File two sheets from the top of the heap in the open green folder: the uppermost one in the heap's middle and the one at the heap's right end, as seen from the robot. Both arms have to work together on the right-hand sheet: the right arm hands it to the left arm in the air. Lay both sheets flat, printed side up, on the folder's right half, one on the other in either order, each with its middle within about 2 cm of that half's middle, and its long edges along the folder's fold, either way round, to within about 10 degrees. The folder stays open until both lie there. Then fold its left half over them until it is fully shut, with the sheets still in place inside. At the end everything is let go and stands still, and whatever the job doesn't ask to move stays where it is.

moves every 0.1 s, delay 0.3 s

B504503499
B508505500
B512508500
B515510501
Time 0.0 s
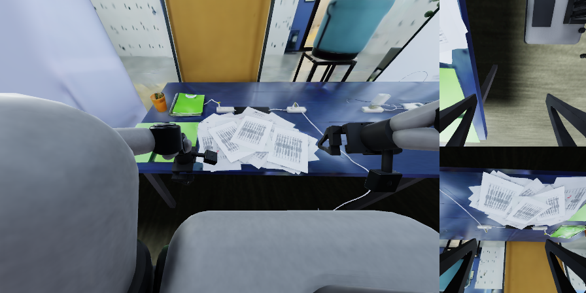C547 R578569316502583556400501501089e615561227 L468613321499600501501501400089e413525269

B516511501
B516511501
B516511501
B516511500
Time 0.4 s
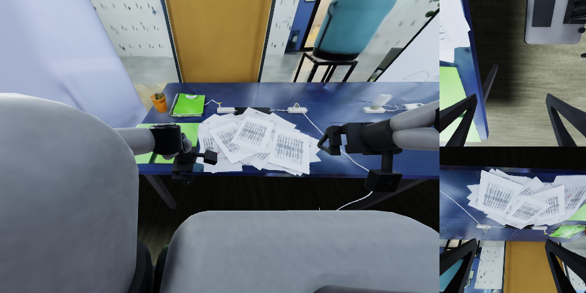C547 R583573317501583556400501501089e620564228 L473616322499600501501501400089e418529269

B516511500
B517511501
B517511501
B517511501
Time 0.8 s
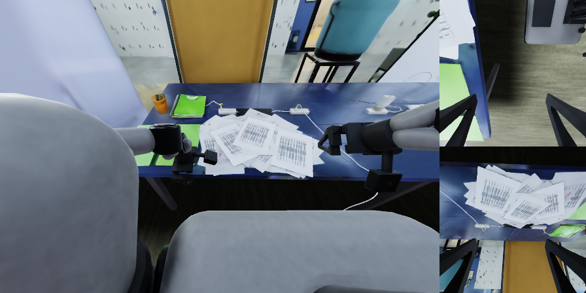C547 R575569316502583556400501502089e611561227 L465613322499600501500501400089e410525269

B516511501
B516511501
B516511501
B516511501
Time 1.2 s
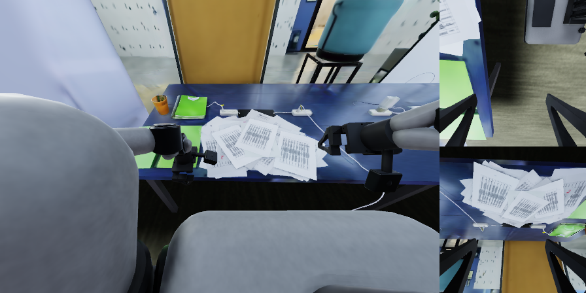C547 R579572315502583556400501503089e615564226 L469616322499600501499501400089e414528270

B516511501
B516511501
B516511501
B516511501
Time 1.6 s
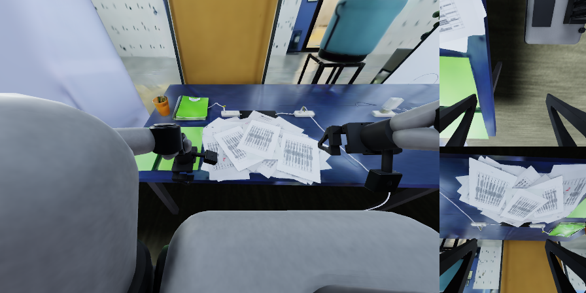C547 R578570319502583556400501502089e615562230 L468614325499600501500501400089e413526272

B516511501
B516510501
B516510501
B516510501
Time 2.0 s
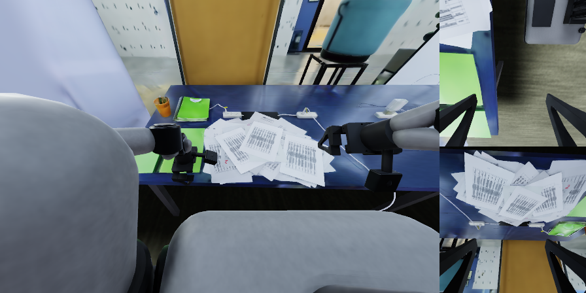C547 R575569320501583556400501501089e612561231 L465613324499600501501501400089e410525271

B516511501
B516511501
B516511501
B516511501
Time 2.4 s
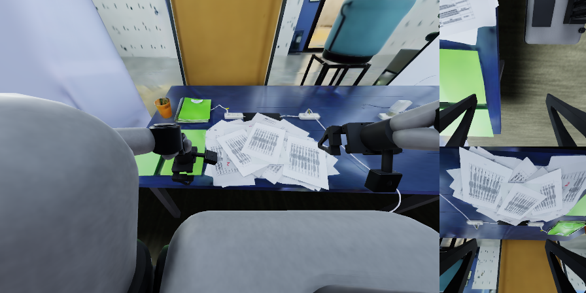C546 R581569316502583556400501501089e618561228 L471613321499600501501501400089e417525268

B516511501
B516511501
B516511501
B517511501
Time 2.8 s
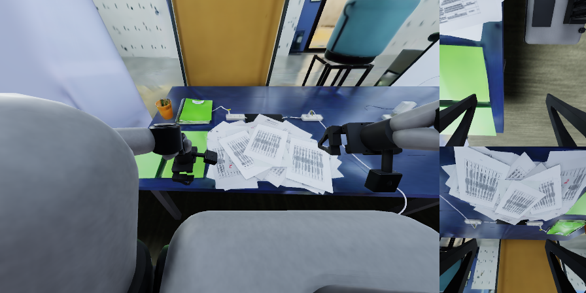C547 R579568317502583556400501501089e616559228 L469611322499600501501501400089e414524269

B517511501
B517511501
B516511501
B516511501
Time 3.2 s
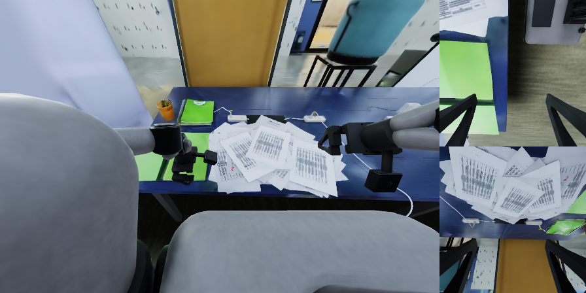C547 R577572316502583556400501502089e613563227 L467616322499600501500501400089e412528269

B516511501
B516511501
B516511501
B516511501
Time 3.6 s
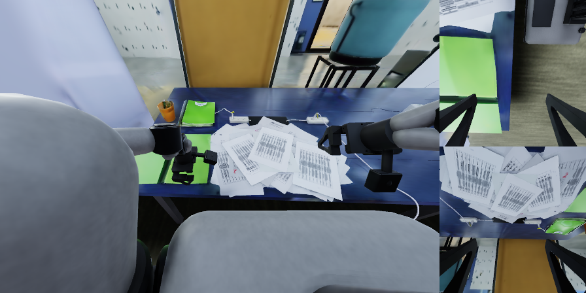C547 R578572317502583556400501502089e614564228 L467616322499600501500501400089e413529270

B516511501
B516510501
B516510501
B516511501
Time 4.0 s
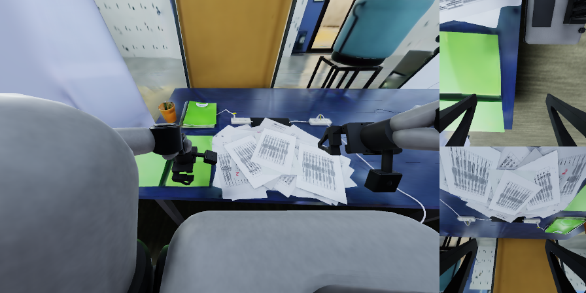C547 R580573316502583556400501501089e617564227 L470616321499600501501501400089e415529268

B516511501
B516511501
B516511501
B516511501
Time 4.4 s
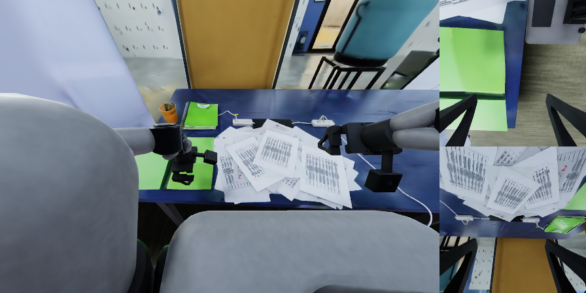C547 R579571316502583556400501502089e615563226 L469615321499600501500501400089e414527269

B516511501
B516511501
B516511501
B516511500
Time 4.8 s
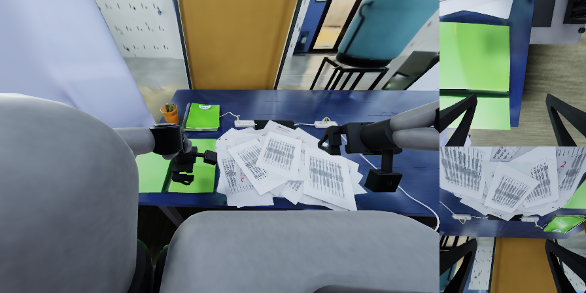C547 R582573321501583556400501501089e620565232 L472617326499600501501501400089e418529272

B516511501
B517511501
B517510501
B516510501
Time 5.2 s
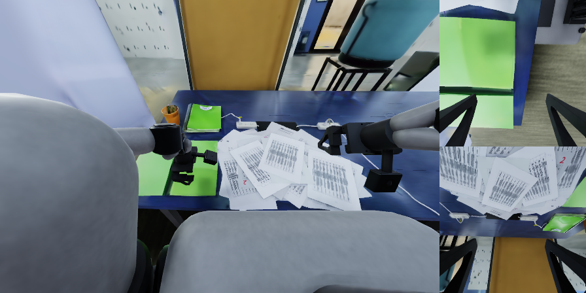C547 R577571315502583556400501501089e614563226 L467615321499600501501501400089e412527268

B516510501
B516511501
B516511501
B516511501
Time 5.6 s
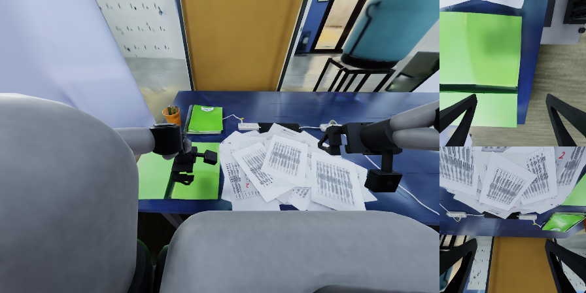C547 R578570317501583556400501501089e616562228 L468614322499600501501501400089e414526268

B516511501
B516511501
B516511501
B516511501
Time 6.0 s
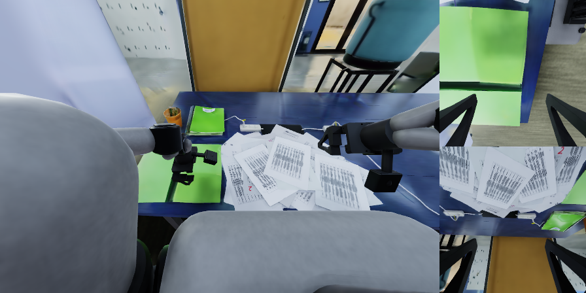C547 R577571317502583556400501502089e614563228 L467615323499600501500501400089e412527270

B512508501
B508505500
B504503500
hold
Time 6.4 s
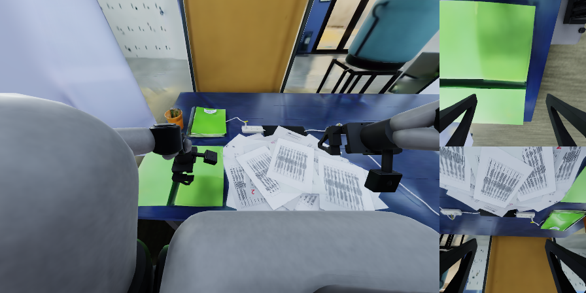C547 R581574320502583556400501502089e618566231 L471618326499600501500501400089e417530273

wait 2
R511505499500509506500 L513503502499502497500
R522511497499517513500 L527506504499503495500
R536519495499528520500 L545510506498505491500
R543522494498534524500 L555513506497507489500
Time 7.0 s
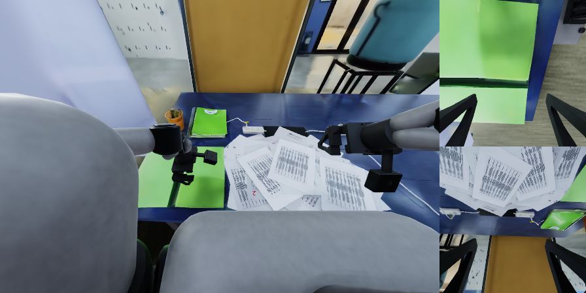C547 R579570319501583556400500501089e616563229 L469614323499600501502501400089e415527270

R547523493498536526500 L558514507497507488500e518524532
R547523493499536526500e471532479 L559513506496507488500e521523531
R547524493498537525500e471533485 L559511508497508489500
R548520494499537524500 L560510509498508488500
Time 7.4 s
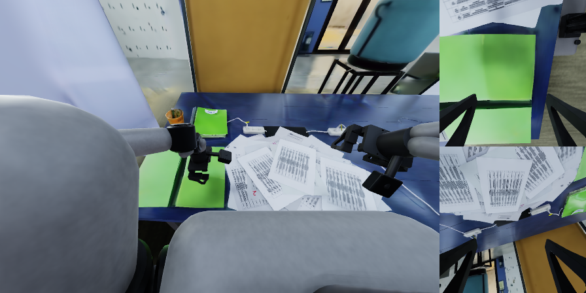C547 R592577318499584554411474538089e609571219 L486618326511599498495498400089e419535279

R547517495499536523500 L560513506497508488500
R547522494497536525500 L559513505496508488500
R547522494497536524500e486519505 L559512506497507488500
R547522493496536524500e488519509 L559511506497507488500
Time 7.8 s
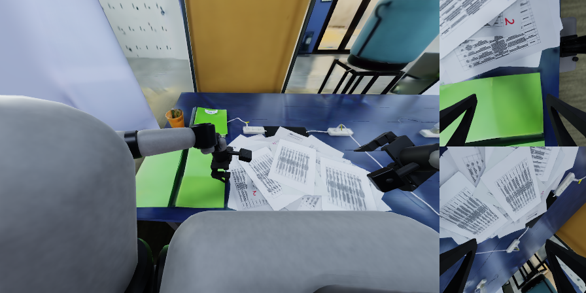C547 R611586315495585553455451575089e599581212 L508623329526596493484497401089e427546289

R546519495497536523500 L559512505497508489500
R547519494496537523500 L559511505497508489500
R545521496496536523500 L559510506497507488500
R545520496496535523500 L559510505497507488500
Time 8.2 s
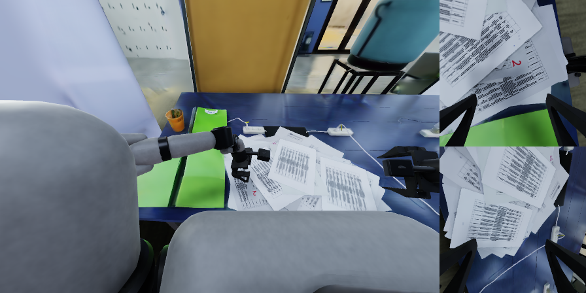C547 R629596313492586551516451586089e595587213 L530628333539591486474496403089e439558296

R546520495495535522500 L559511505496507488500
R545519496495535522500 L560510504496508488500
R537514499496529518500e521488517 L551507503497506490500
R531510499496523514500e521485513 L542505501498505492500
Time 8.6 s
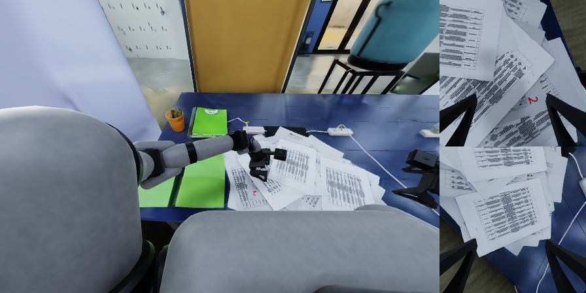C547 R648606310489586550571471565089e597589218 L553633336551583478465497407089e454568300

R521506501497515509500 L529503501499504494500
R514506500498511507500 L520502501499503496500
R507501502500506503500 L510501500
R503500501e504495500 L504500500
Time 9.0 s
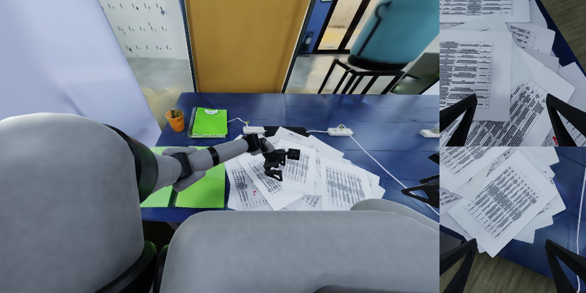C547 R663612308488587548594495534089e603586225 L571636338559575471457499410089e469574302

R501498502e503495498
hold
R501502498
R501502497
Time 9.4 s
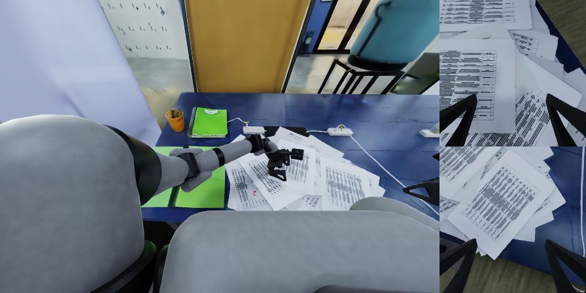C547 R665612310487586549596499527089e605584227 L574637338561574470455500411089e474575302

R501501498
hold
hold
hold
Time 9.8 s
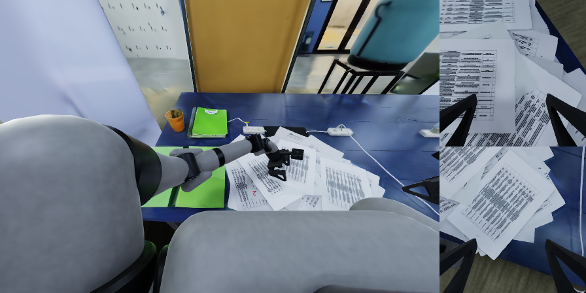C547 R665612310487586549596499527089e606583227 L574637338560574470455500411089e474575302

hold
L503513498500500500460
L507525496500500500460
L510538492499499500460
L513543491499499500477
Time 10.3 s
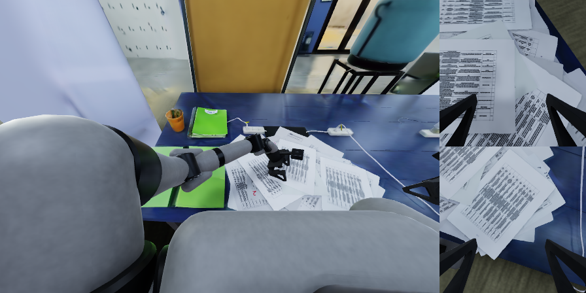C547 R665612310487586549596499527089e606583227 L575637338560574470455500411082e475575302

L511531494500499499493
L508517496
L505506502
L503503503
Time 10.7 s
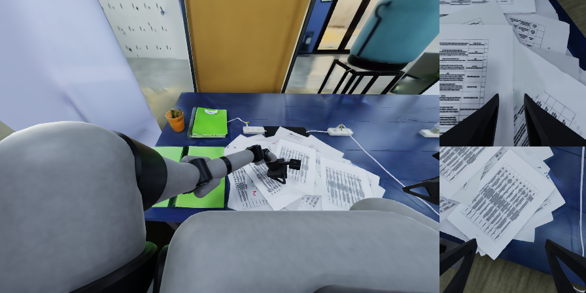C547 R665612310487586549596499527089e606583227 L577653335559574468455498411032e482579299

L501503501
hold
L501500502
hold
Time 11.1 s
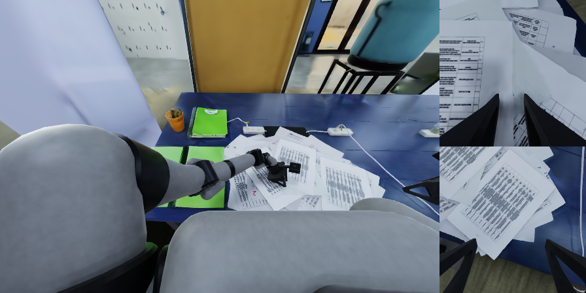C547 R665612310487586549596499527089e606583227 L578656335560573468455499411031e485579299

hold
hold
hold
hold
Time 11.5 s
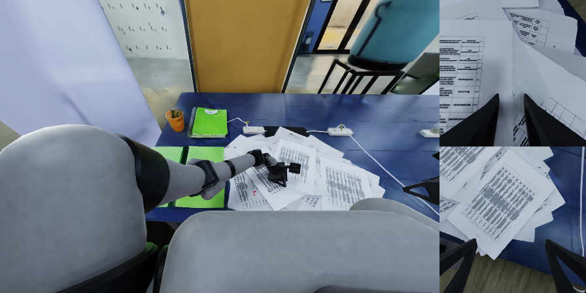C547 R665612310487586549596499527089e606583227 L578656335560573469455499411031e485580299

L500500500500500500469
L500500500500500500469
L500500500500500500483
L500500500500500500493
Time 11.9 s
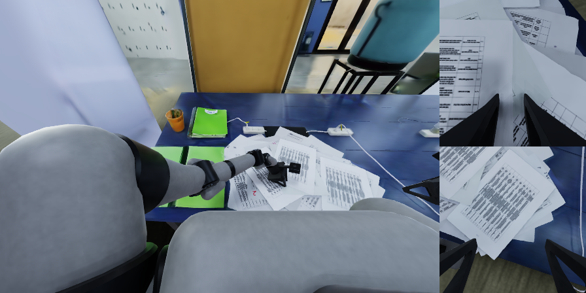C547 R665612310487586549596499527089e606583227 L578656335560573469455499411025e485580299

L500500500500500501493
L500500500500500500493
hold
hold
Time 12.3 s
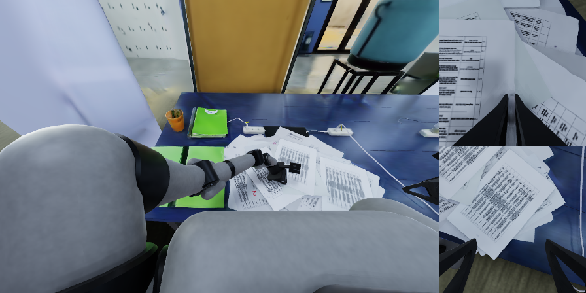C547 R665612310487586549596499527089e606583227 L579656335561573469455499411008e485579299

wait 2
R499501499500498500500 L501485502
R498502499500497500500 L502469505
R497504497500496501500 L504447509
R495505498500494501500 L504437511
R495506497500494500500 L503434512
R495506497500494500500e501496492 L501436513500500501493
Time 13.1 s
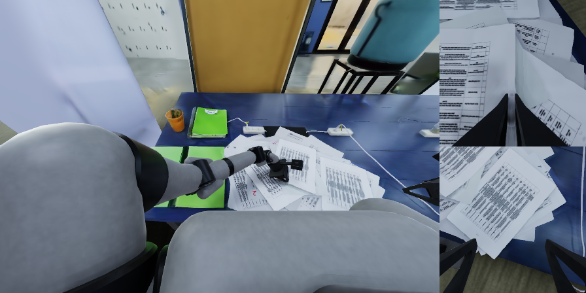C547 R665613309487586549596499528089e606583226 L580649337561573470456499410008e483578300

R494506496500493500500e501496492 L498436519501497501493
R497507494500494500500 L497434525502496500493
R496504498501494500500 L496435527502495500493
R495504498500494500500 L496436528501494500493
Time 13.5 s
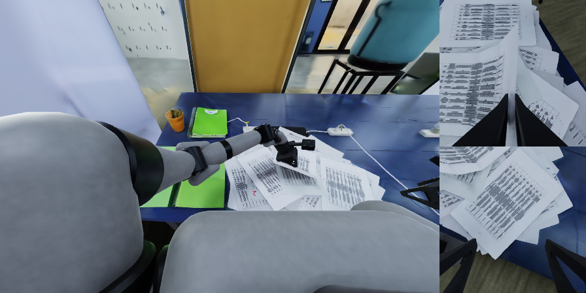C547 R663615308482586548594501534089e605583225 L581623342562573471457500410008e478570305

R494506497500493500500 L496436528501494500493
R494506496500493500500 L497435528502494500493
R495506496500494500500 L495434526502494500493
R495507496500494501500 L492434526502494501493
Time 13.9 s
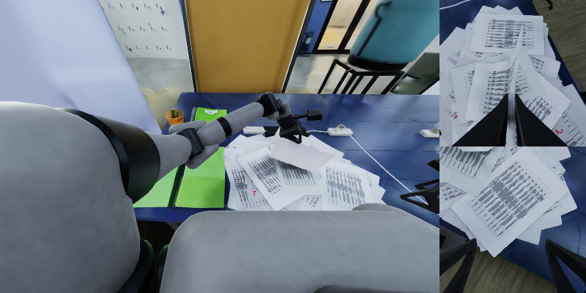C547 R663617307480586547592499540089e605583223 L580601352564573477465501406008e477561309

R495507496500494501500 L473447526503491506493
R494508496500494501500 L457458524503488510493
R493507496500493501500 L441475520503487512493
R493507496500493501500 L432485518503486514493
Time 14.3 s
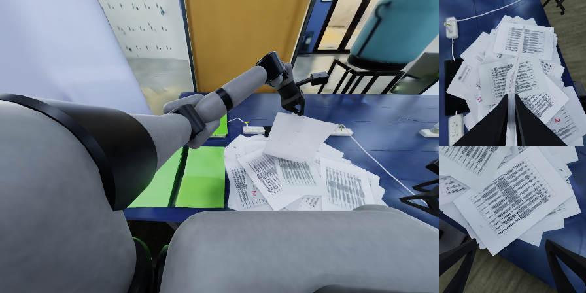C547 R662618305477586546588499547089e605583222 L575573367565575488477504403008e477546313

R494507496500494500500 L430493514502489512493
R494507496500494500500 L431496513502492509493
R494508496500494501500 L431498514501496505493
R493508496499494501500 L431501514500498503493
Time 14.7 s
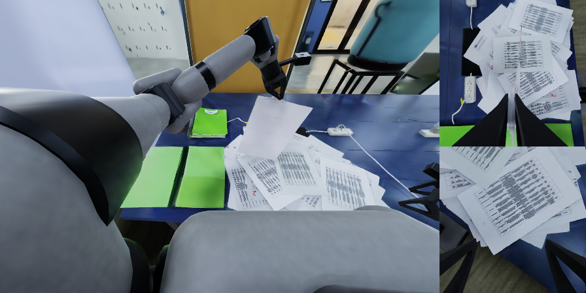C547 R660620304473586544584499554089e605583221 L552564375553585502494506400008e467535312

R493507496499493501500 L432500517
R494507496500493501500 L434502518
R495507496500494500500 L437505525500500500493
R494507497500494500500 L438506533501500500493
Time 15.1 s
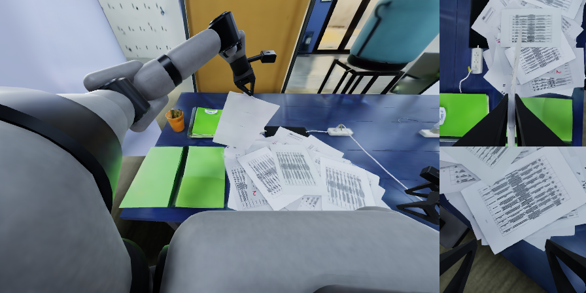C547 R658623302470586542580499560089e604583221 L525563381546588507500509400008e451532308

R493506497500493500500 L440508535502500499493e496495498
R494507496500493501500 L444509534502500498493e503494501
R494507496500493501500 L446513529502501492493
R494507496500494501500 L450514525503502487493
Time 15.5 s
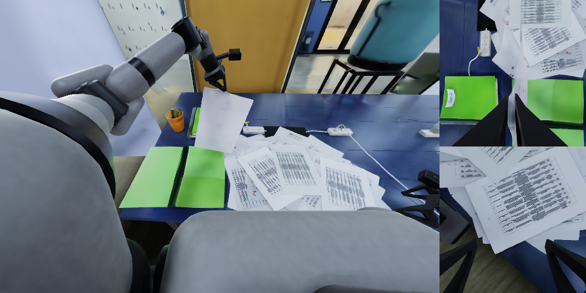C547 R657625301467586540576499565089e604583220 L500564393547588509499511401008e444532305

R494506497500494500500 L459526504501503486493
R494506496500493500500 L465536486499503486493
R494507495499493501500 L478532465500503489493
R494507496499494501500 L482527453500500494493e444508456
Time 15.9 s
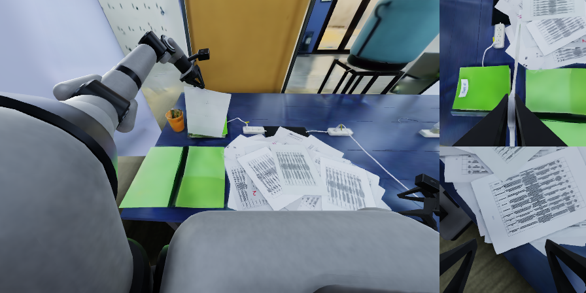C547 R655627299464585538571499570089e604583220 L478568404558581513500516401008e442534305

R494506497500493500500 L488534446501500499493e448498451
R493506497500493500500 L488538448503499501493
R494507496500494500500 L491546447504499501493
R494507496500493501500 L495550447505500500493
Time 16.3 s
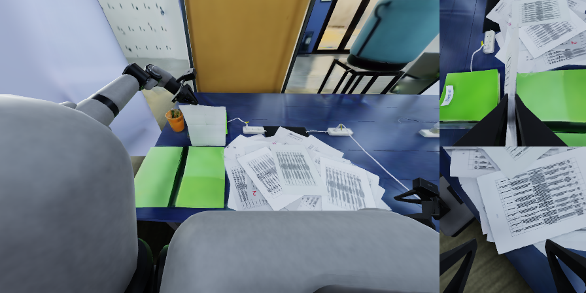C547 R654630298461585535566499575089e604583220 L472581390569572511498517402008e428542294

R494506496500493501500 L495549448506499500493
R495505496500494500500 L495547447507499500493
R495504498500493500500 L495546447509500500493
R494506497500493500500 L495546446510500500493
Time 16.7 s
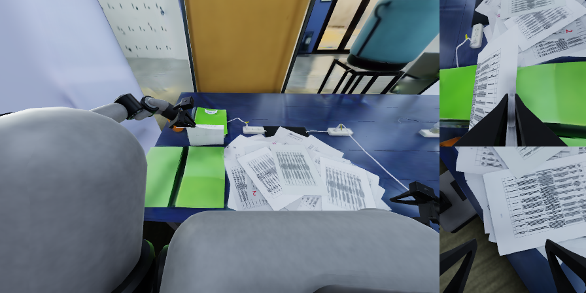C547 R652632296458585532560499580089e604583220 L470598371568571518499526403008e415540277

R494507497500493500500 L497546446512500500493
R494505497500493500500e504495499 L498545447514500500493
R495506496500494501500e505494499 L499544449515500499493
R495506496500494500500 L500544450515501499493
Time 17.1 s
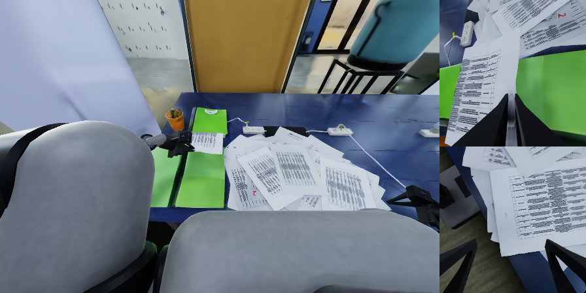C547 R651634295456585529554499584089e605583220 L469615351568567530499541409008e410538265

R495507496500494500500 L501539455512501499493
R495506497500493500500 L502535460508500499493
R496505497500494500500 L500524472504500500493
R496503498500495500500 L500516479
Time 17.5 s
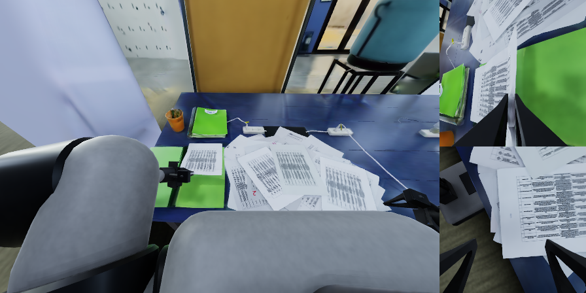C547 R649636293453584526548499588089e606582220 L468632332568559544498561421008e409542260

R497502500500496500500 L501508489501500499493
R497501500500497500500 L500505493
R497500501 L500504494
R498499501 L502501497
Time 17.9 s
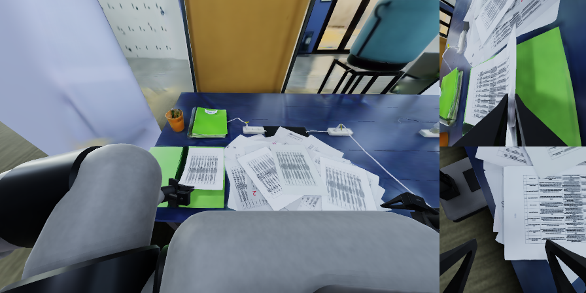C547 R648638292452584524544500590089e606582221 L469641322569555547498566425008e409546258

R498499501 L502501498
R498499501 L502501498
L502501498
L502501498
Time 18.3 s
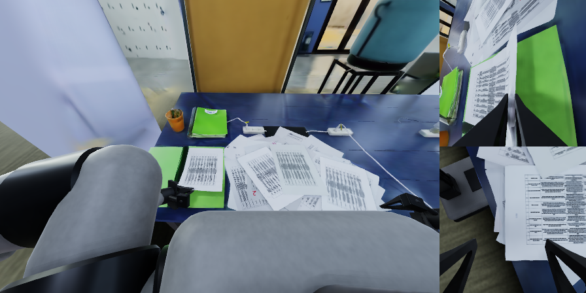C547 R648639291452585523543500590089e606582221 L468642321569555548498567425008e409547257

L501500498
hold
hold
hold
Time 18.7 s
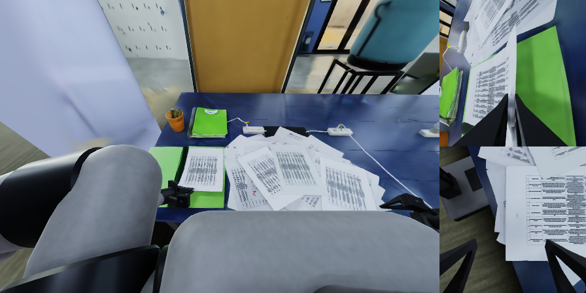C547 R648639291452585523542500591089e606582221 L469642320569555548499566425008e409547257

R494512501500499500460 L500500498500500500540
R488524502500499500460 L500500497500500500540
R483537501500500499460 L494493491500500500534
R481541502500500499478 L488485487500500501513
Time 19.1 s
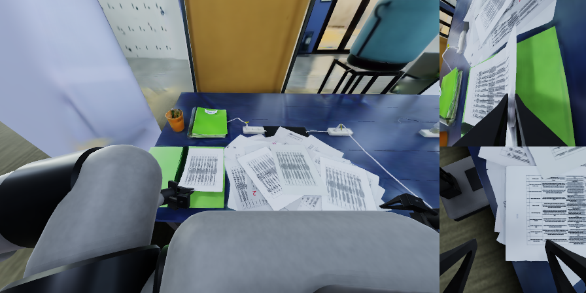C547 R647639291451584522541500591082e606582221 L469642320569555548499566425012e409546257

R487533501500500499494 L485484487
R497519502 L488483492
R505506505 L492486496
R504505504 L494490497
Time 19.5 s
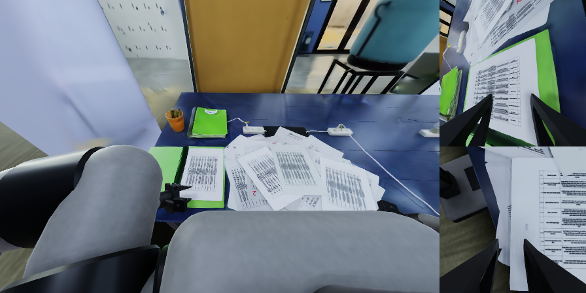C547 R640654291450584520540502592032e605584221 L466639316568556548499566425048e408543256

R503503502 L497494499
R503501501 L499496500
R503501501 L501497502
R502501500 L501497502
